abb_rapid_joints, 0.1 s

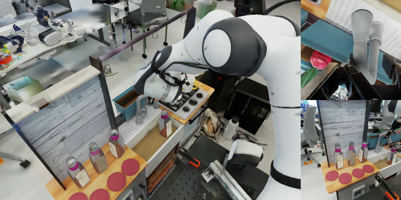R joints -29 42 12 -111 33 177 -84, 654 -235 189, 44 0 -90, -43 88 -21, 50. Camera 153 295 919, 48 -52 -71, -74 -68 0
MoveAbsJ [-29.3,41.8,12.0,-111.5,33.3,177.0,-83.7], vmax, fine, tool0;
g_MoveTo 50.0;

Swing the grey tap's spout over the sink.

MoveAbsJ [-25.4,38.1,10.0,-116.0,38.0,177.4,-74.5], vmax, fine, tool0;
g_MoveTo 49.9;
